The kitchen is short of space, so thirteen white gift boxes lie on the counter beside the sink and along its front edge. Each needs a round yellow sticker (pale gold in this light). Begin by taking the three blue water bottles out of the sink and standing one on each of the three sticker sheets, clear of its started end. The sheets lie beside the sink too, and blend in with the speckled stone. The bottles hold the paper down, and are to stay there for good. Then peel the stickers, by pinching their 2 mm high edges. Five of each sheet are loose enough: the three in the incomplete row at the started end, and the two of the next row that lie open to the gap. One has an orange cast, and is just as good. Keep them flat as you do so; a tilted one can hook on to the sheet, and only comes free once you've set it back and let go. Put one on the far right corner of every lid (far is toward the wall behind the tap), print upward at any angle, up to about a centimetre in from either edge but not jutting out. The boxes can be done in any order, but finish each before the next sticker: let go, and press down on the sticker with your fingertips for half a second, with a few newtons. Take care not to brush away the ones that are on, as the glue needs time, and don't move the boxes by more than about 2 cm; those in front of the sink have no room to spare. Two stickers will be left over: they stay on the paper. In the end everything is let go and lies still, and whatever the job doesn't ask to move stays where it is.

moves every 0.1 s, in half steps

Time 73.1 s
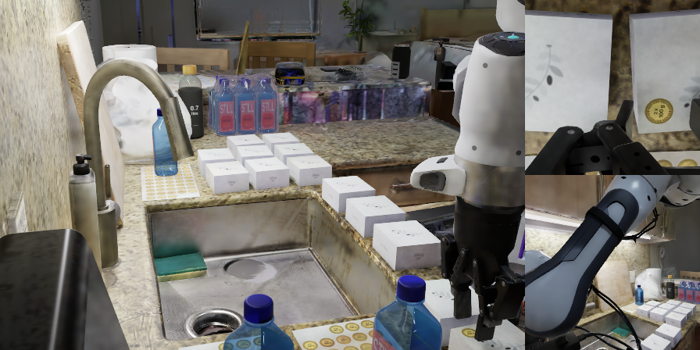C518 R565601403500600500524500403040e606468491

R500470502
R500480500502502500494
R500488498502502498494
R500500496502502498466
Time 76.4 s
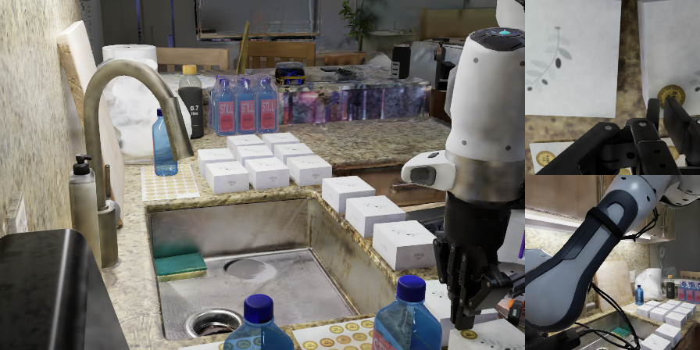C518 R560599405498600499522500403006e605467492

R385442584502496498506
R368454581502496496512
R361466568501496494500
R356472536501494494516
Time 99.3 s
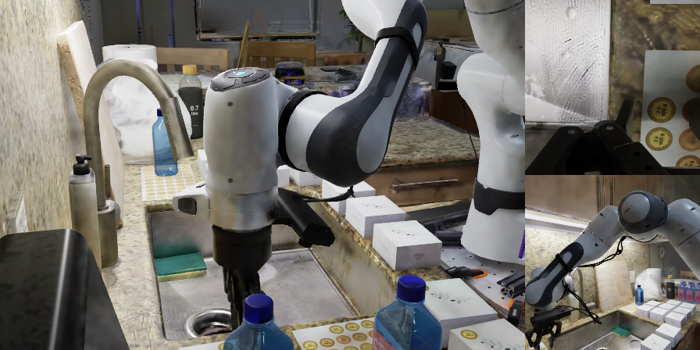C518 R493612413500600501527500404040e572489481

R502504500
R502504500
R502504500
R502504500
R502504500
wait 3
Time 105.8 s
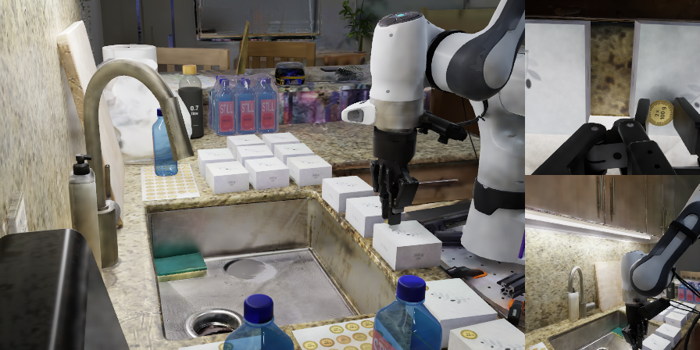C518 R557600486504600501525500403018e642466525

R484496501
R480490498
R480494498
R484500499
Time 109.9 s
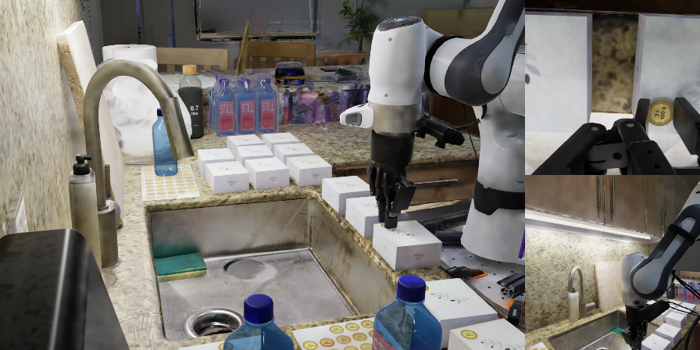C518 R556602486502600501526500403018e640465524

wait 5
R498502500
R498504500
hold
R498502500498500500522
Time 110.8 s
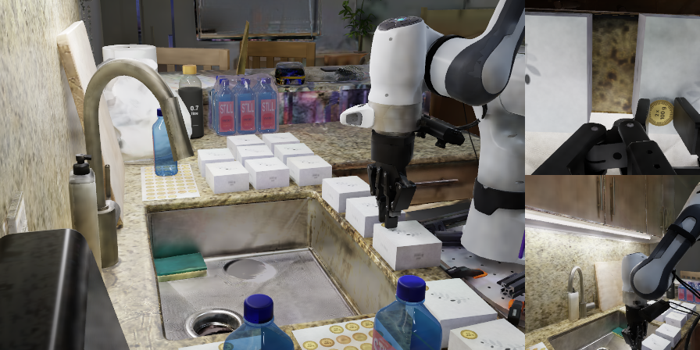C518 R556602486502600501526500403018e640465525

R498502500498500500522
R502490502498500500522
R504476502498500500513
R502474502
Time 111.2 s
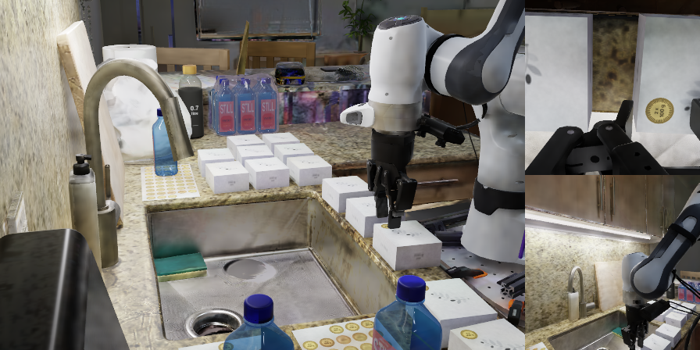C518 R556601486502600501526500403040e641465525

R500472500
R498480498500500500494
R496490498500500500494
R496500498500500498466
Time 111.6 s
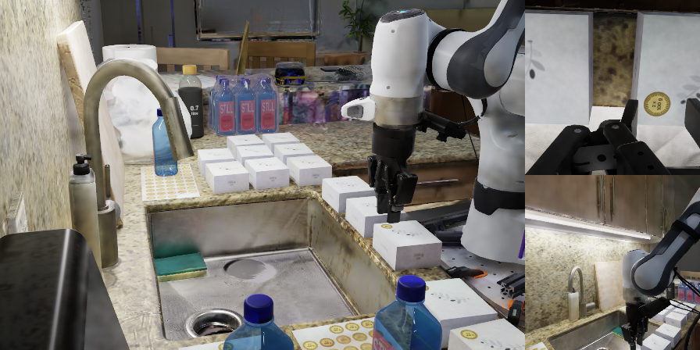C518 R556599486501600500526500403033e644466526

R494506497500500498471
R494510497500500498473
R494516497500500498483
R496520498500500498493
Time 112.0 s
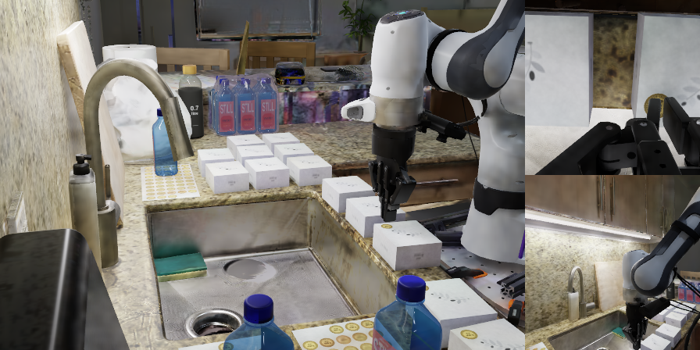C518 R556599486501600500526500403004e643466526

R498524498
R500526500
R500522500
R498516500
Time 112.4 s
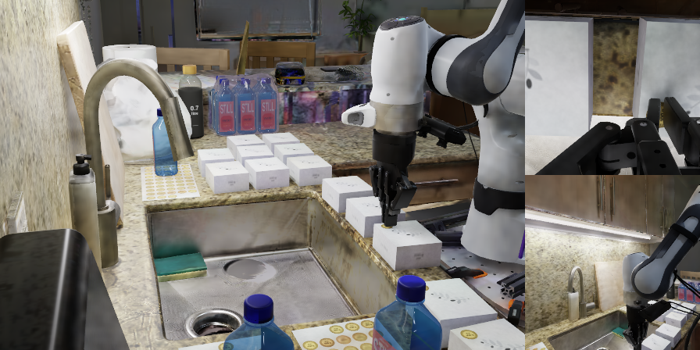C518 R557601486502600501526500403004e641465525

R496510498
R496510498
R496510498
R496510498
R498510498
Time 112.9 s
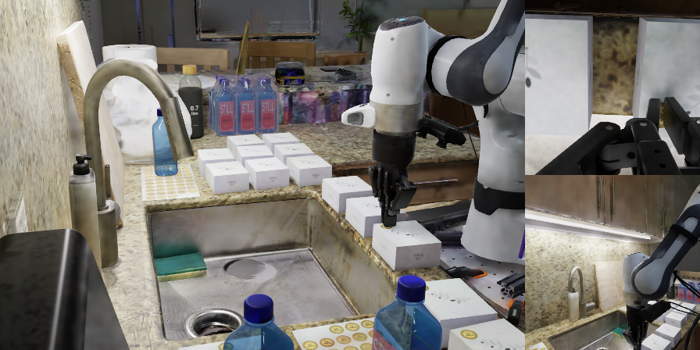C518 R556602486501600500526500403004e641465525

R498510498
R498510498
R498510500
R498510500
R498510500
R498510500
R498510500
R498510500
R498510500
R498490498
R500470496
R489450461
R480434427
R466440380500500500514
R459454347500500498510
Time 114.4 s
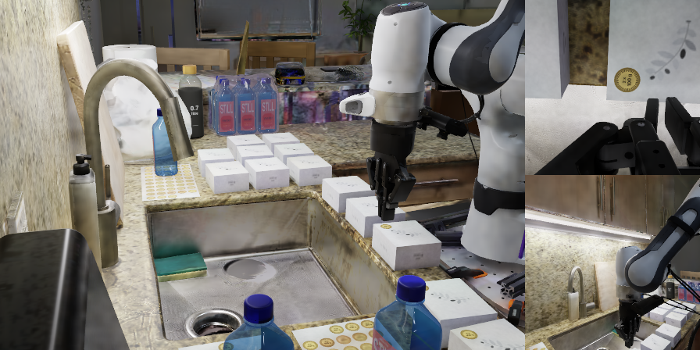C518 R553596479499600500526500403007e641465526

R456476327501500494517
R451496317503500490508
R444508314503502488518
R440514310503502488510
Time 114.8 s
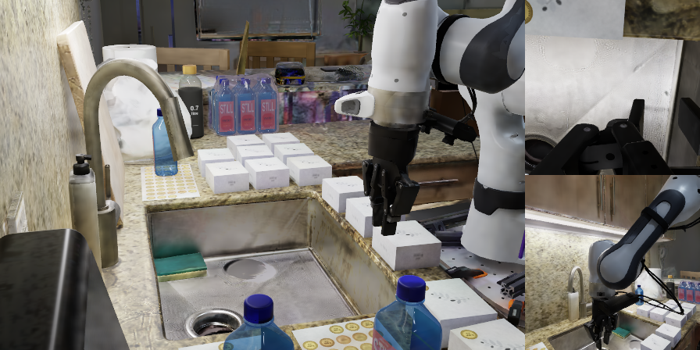C518 R546591453497600500527500404030e626463515

R441530316501502490514
R443544324501502490506
R455576365503502492505
R462600401503502494500
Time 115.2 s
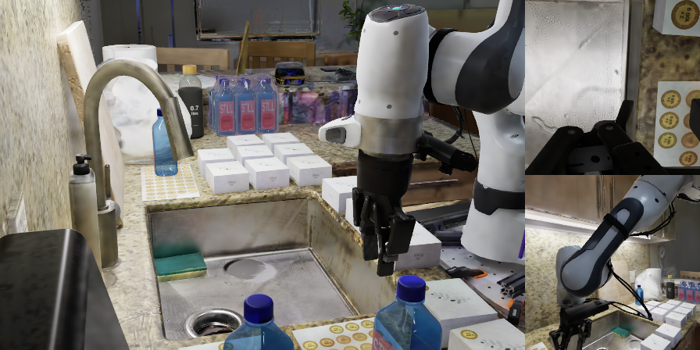C518 R540597430500600499526499403040e608465502

R475598440
R483584465
R488550477
R491520483
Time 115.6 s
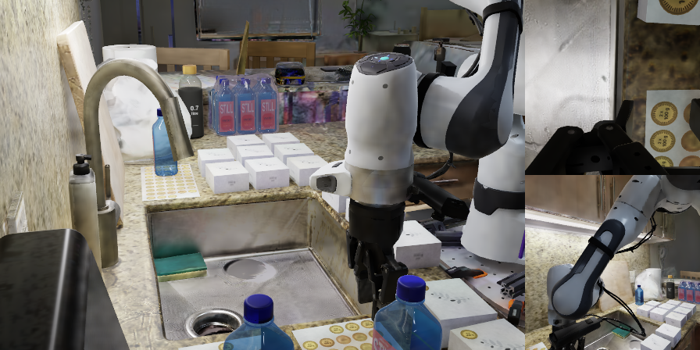C518 R538610426503600500525500403040e597469494

R491500485
R491492489
R493496491
R493502491
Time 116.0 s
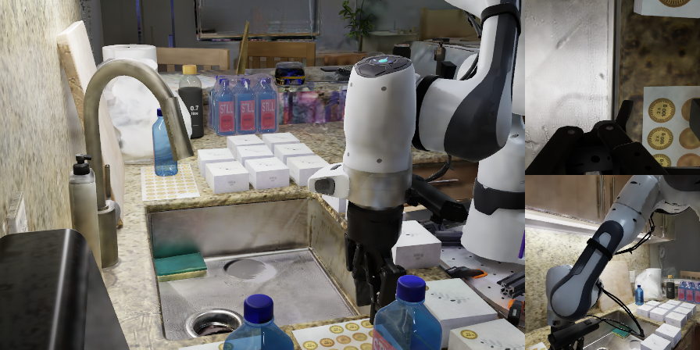C518 R538610425502600500525500403040e596470493

R495506492
R497510492
R497510492
R497510492
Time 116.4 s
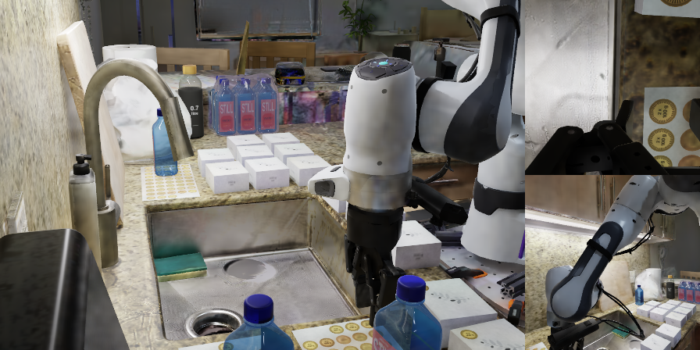C518 R538611426502600500525500403040e595470493

R497506492
R497504492
R495502492
R495502492
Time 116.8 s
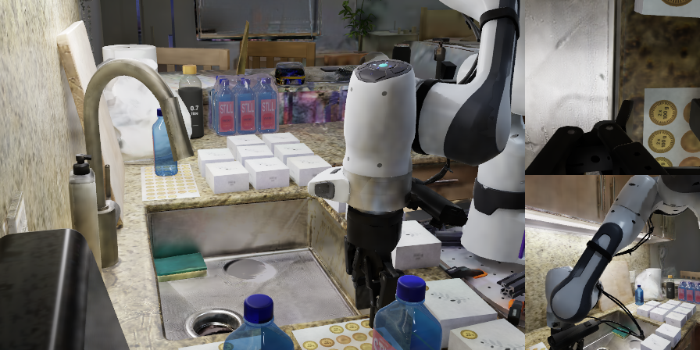C518 R537611425502600500525500403040e595470492

R498502494
R500502496
hold
hold
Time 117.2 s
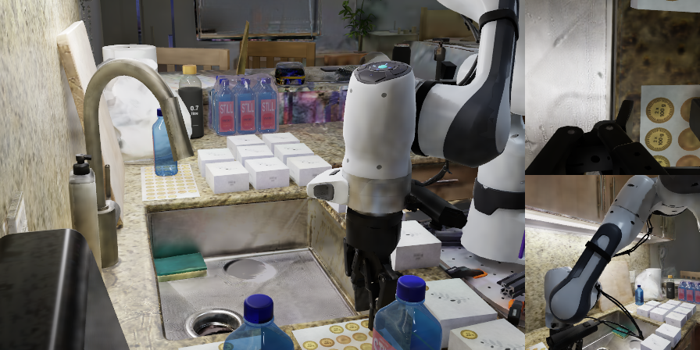C518 R537612425502600500525500403040e594470492

hold
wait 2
R500504498500498500493
R500508496500498500493
R500512496500500500492
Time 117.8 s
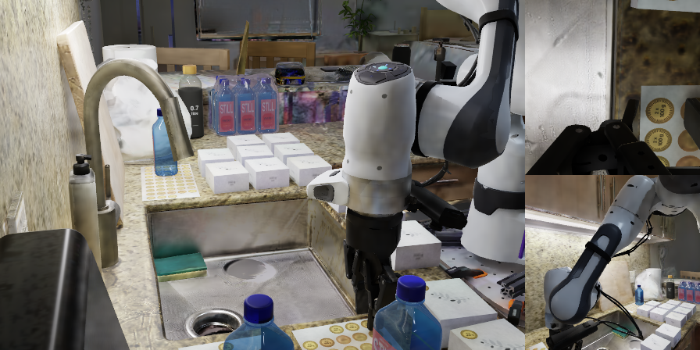C518 R537612425502600501526500403033e594471492

R500512496
R500510496
R500506498
R498504498
R498504498
R498504498
R498504498
R498504498
R498504498
R498504498
R498504498
R498504498
R498504498
R498504498
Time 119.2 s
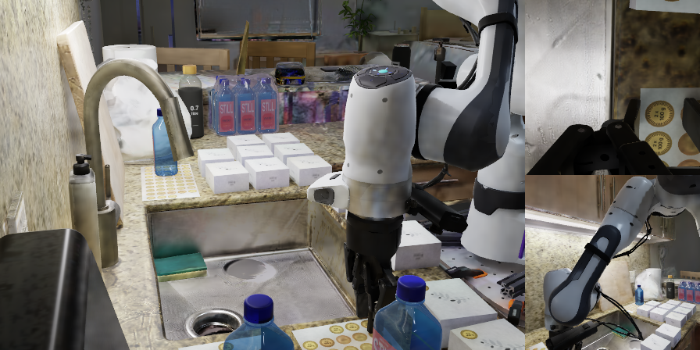C518 R537613424502600501526500403031e593471491

R498502498498500500478
R498500498498500500478
R498498500500500500480
R499496506500500500486
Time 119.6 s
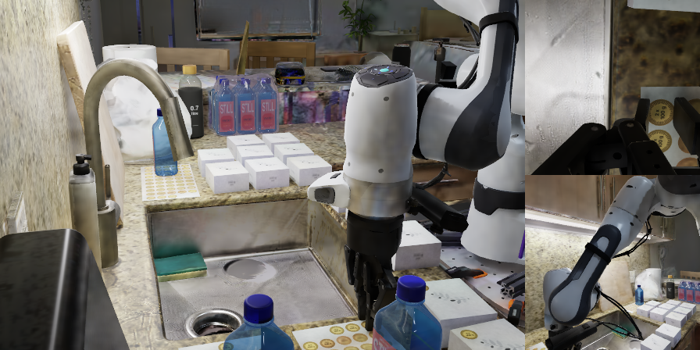C518 R537613424501600501526500403018e594471491

R505486510500500500491
R509478515500500500491
R509464515500500500491
R509450515
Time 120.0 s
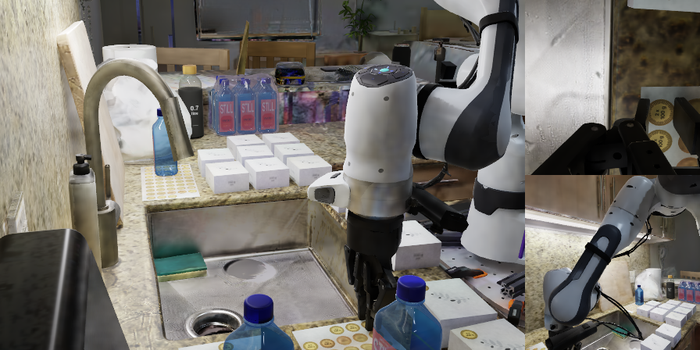C518 R537613424501600500526500403018e594471492

R509430515
R509412515
R511404515
R517404517
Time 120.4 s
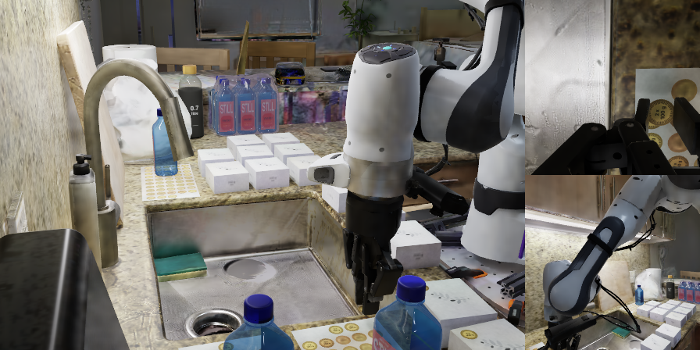C518 R535605424499600500525500403018e598469494

R521420516
R523436516501498494490
R524456518501498492490
R523468516501498492490
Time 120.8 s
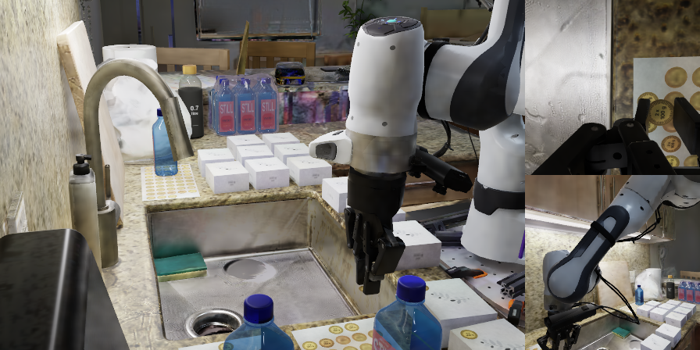C518 R536598424498600500525500403018e602467497

R521476516501498492490
R521478514501496492490
R521478514501496492490
R519478514500498494490
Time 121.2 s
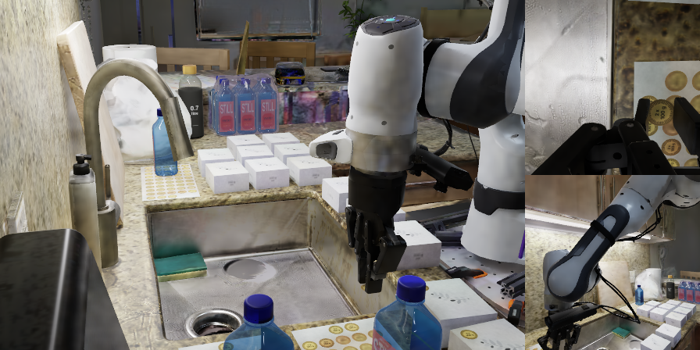C518 R536598424500600500525500403018e602467497

R515478513
R511482511
R509490511
R507500509
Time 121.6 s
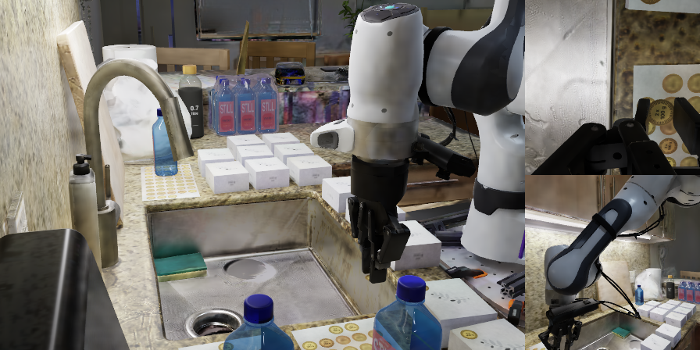C518 R538595425501600500526500403018e605466499

R505506508
R502508504
R498506500
R496502496
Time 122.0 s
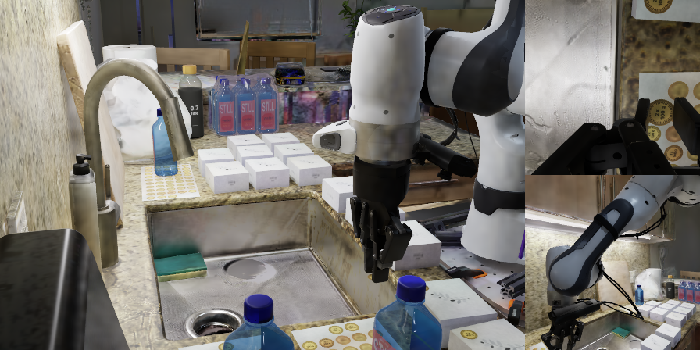C518 R539595426502600501526500403018e605465499

R496500494
R496500494
R496500494
R496500494
R498502496
hold
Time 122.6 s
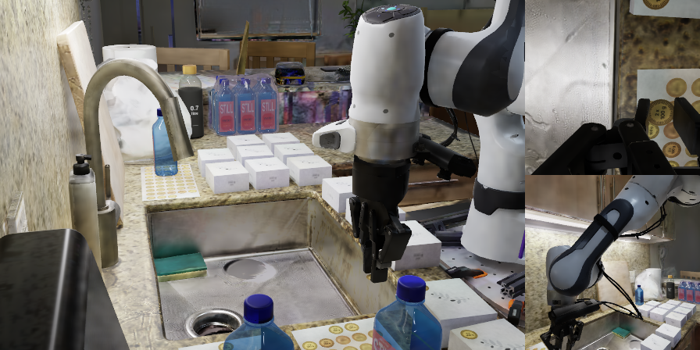C518 R538595426501600500525500403018e605465500

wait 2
R502502520
R503502540
R509500588
R515494627
R520488663
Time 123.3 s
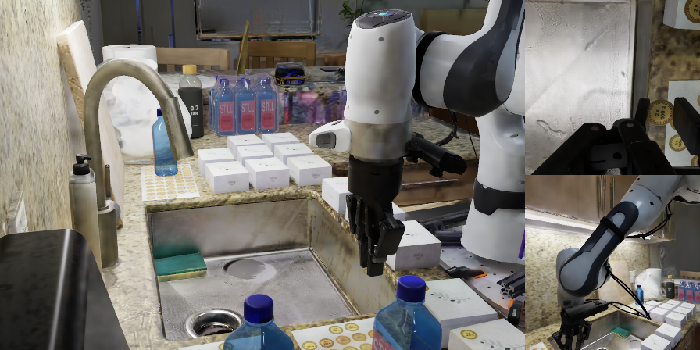C518 R539597437503600501525500403018e609464503

R523482681
R527480684
R531480682
R533480680
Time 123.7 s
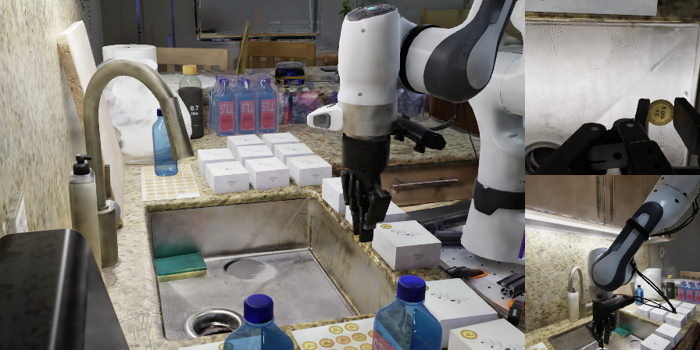C518 R540596463503600501525501403018e621462513

R533482676
R533482678
R531482678500496504490
R531484680500496504490
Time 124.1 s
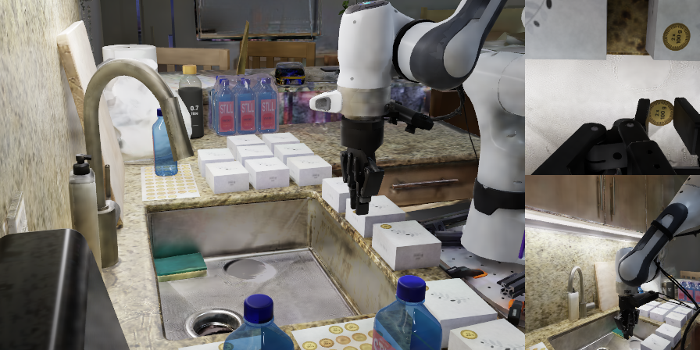C518 R543595489502600499524499403018e635464521

R533484678
R531496660
R530508640
R524522592
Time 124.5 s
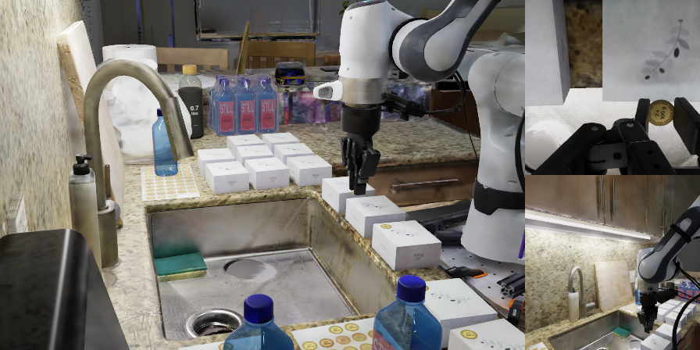C518 R546596513501600499524499403018e645466524

R517532555
R506524526
R501516514
R497508512
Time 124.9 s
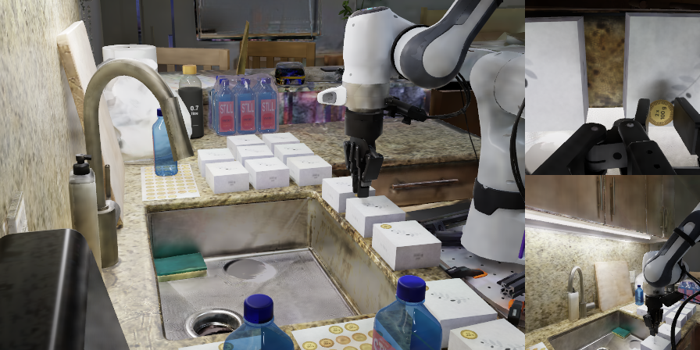C518 R549599516501600498524498403018e645466523

R495504512
R495508512
R495512508
R497514506
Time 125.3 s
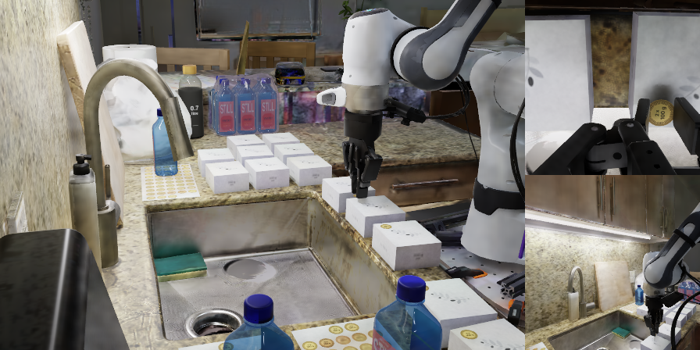C518 R548599517500600499525499403018e644466523

R498514502
R498512502
R498510502
R500506502
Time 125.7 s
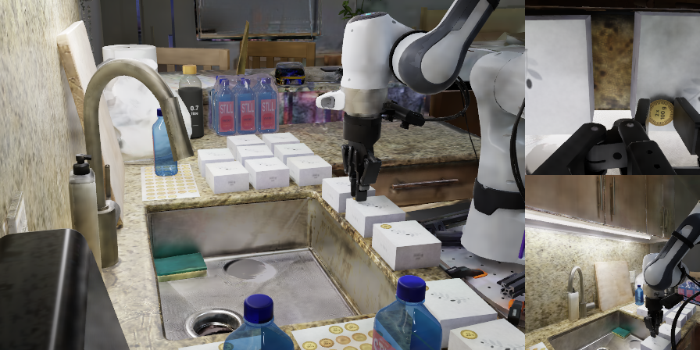C518 R548601518501600500525499403018e642465523

hold
hold
hold
hold
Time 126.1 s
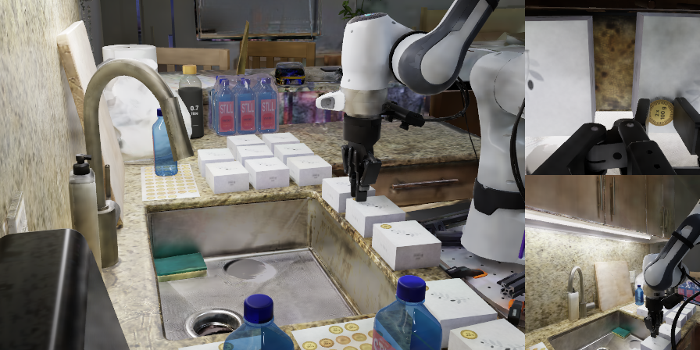C518 R548601518501600500525500403018e641465523

hold
hold
hold
hold
R498502498
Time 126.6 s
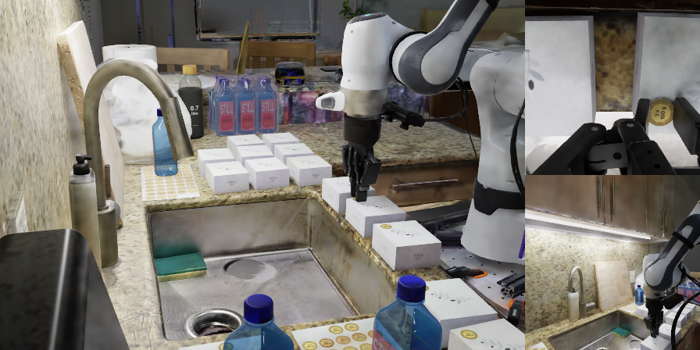C518 R548602518501600500526500403018e641465523

R498504498
R498504500
hold
R500500500500500500522
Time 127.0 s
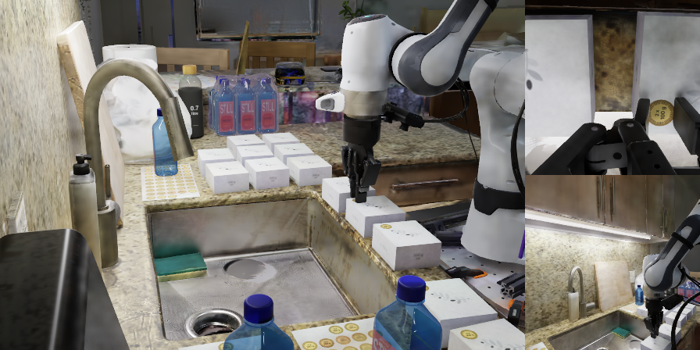C518 R548602518501600500526500403018e640465523

R498498500500500500522
R502486500500500500522
R506474500500500500513
R504470500
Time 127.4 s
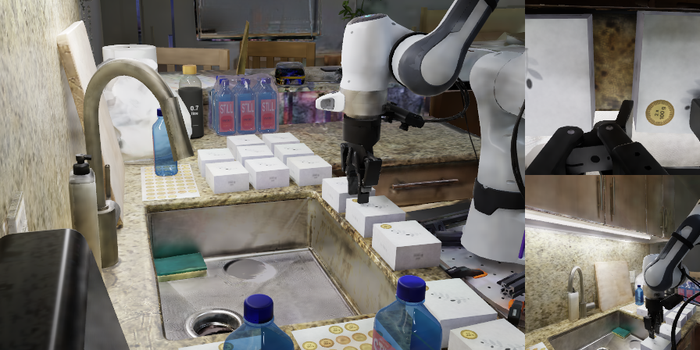C518 R548602518501600500526500403040e641465523

R502468500
R500474500502500500494
R500480500502500498494
R498490502502500498465
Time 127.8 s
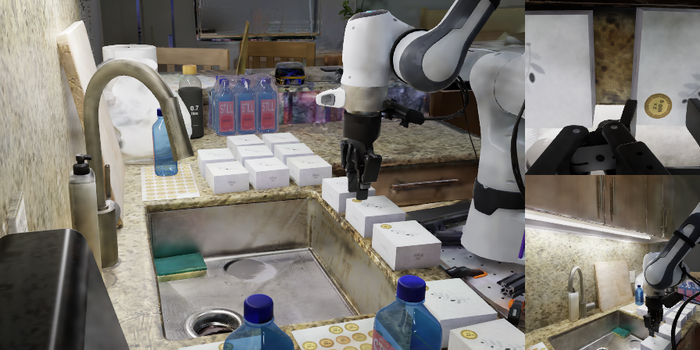C518 R547600518499600499526500403034e643466524

R498496502502500498470
R498500502502500498471
R498506502502500498480
R500510502502500498490
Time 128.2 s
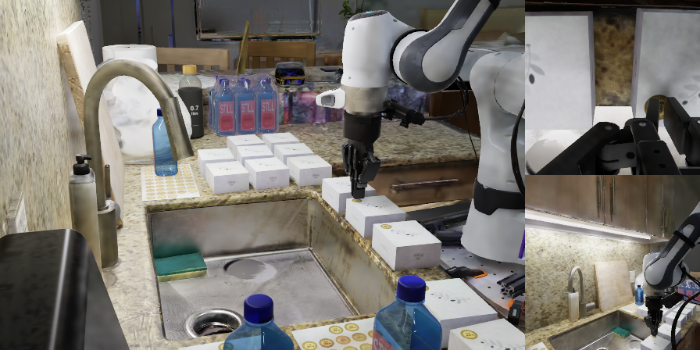C518 R547600518500600500526500403005e643466524

R502514502
R504516500
R504514500
R504512500e491498507
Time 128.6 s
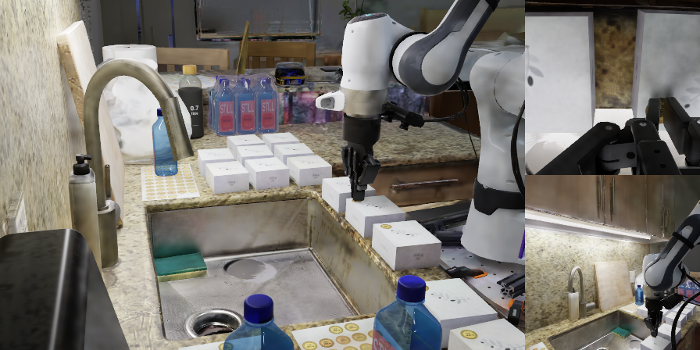C518 R547602518500600500526500404005e641465523

R506512500e491498507
R506512500
R506510500
R506510500
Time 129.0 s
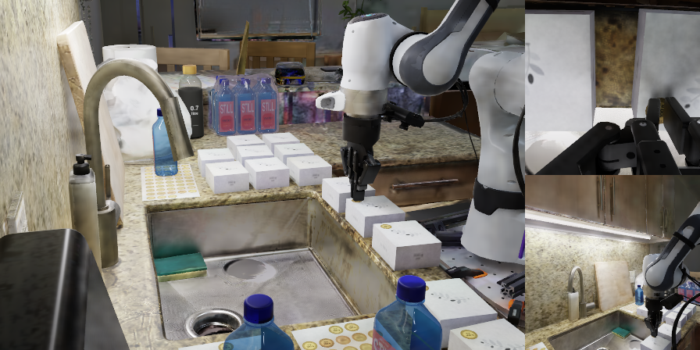C518 R547601518500600500528500404005e641465525

R506510500
R506510500
R506510500
R506510500
R506510500
R506510500
R506510500
R506510500
R506510500
R506510500
R508492497
R508474495
R499454466
R491436435
R475438390
R464450354
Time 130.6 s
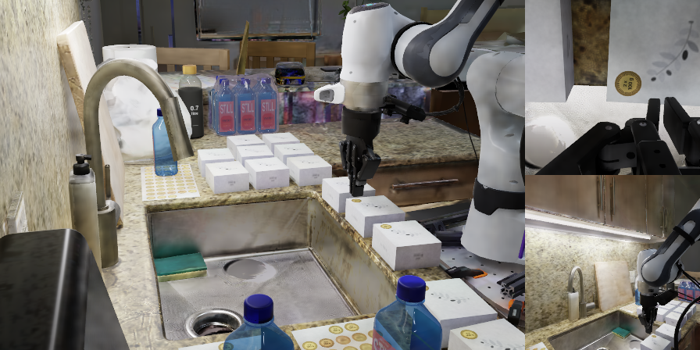C518 R546597512499600500528501404005e644466526

R458468337500506496514
R456484331500506494506
R452496331501506490510
R446502328501506490500
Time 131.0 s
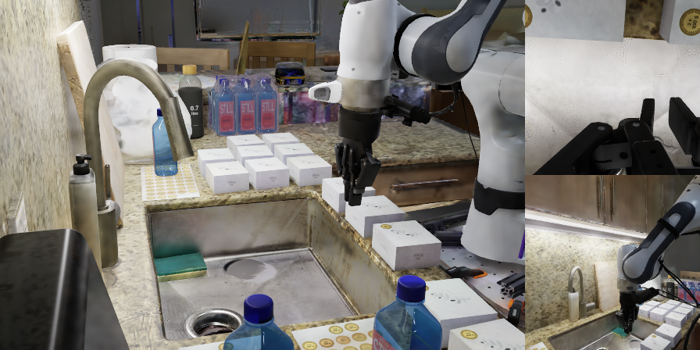C518 R540592488497600500528501404012e636464524

R441506326501506492512
R439508322499506492506
R439510318499506492512
R441510316499506492507
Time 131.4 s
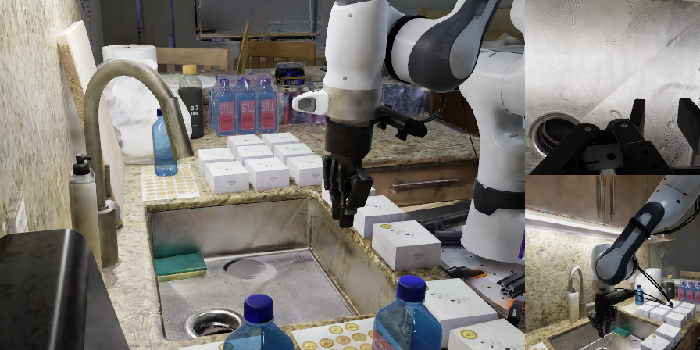C518 R532592465498600501529501404024e620462514

R440510314499506492513
R444510314499506492507
R447508316499506492509
R449508320501506490500
